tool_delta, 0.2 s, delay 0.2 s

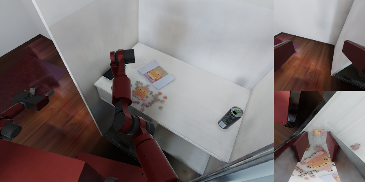R -81 775 533, 8 100 2, -20 0 98, 35. L -536 757 544, 23 40 89, 97 -1 -25, 92. Camera 802, 0 81 58, 100 0 0

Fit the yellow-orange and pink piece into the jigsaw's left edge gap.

R501501503500491500499 L501498500500500500499
